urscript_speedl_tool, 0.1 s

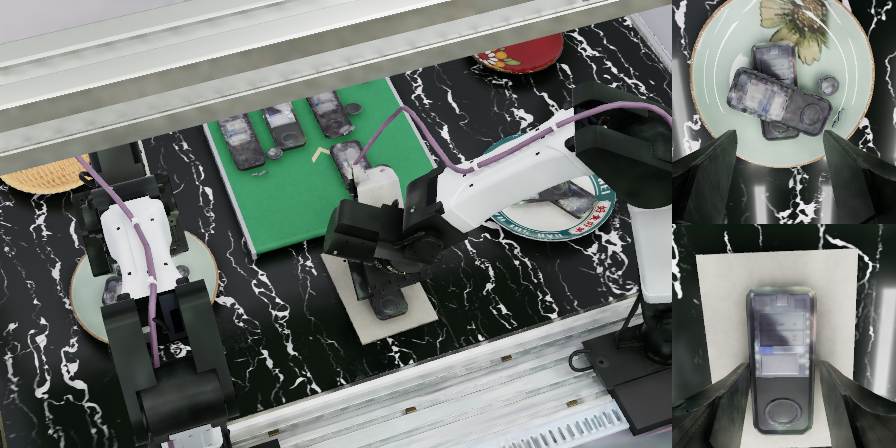R 58 1173 799, -19 82 55, 94 -1 34, 46. L -253 1080 773, -19 83 52, 94 0 33, 64. Camera 1198, 0 80 61, 100 0 0

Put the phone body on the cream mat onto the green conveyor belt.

speedl(in_tool([0.031, -0.002, -0.041, -0.05, 0.01, -0.03]), a=5) # right
rq_move(251) # right
speedl(in_tool([0.000, 0.000, 0.000, 0.00, 0.00, 0.00]), a=5) # left
rq_move(66) # left
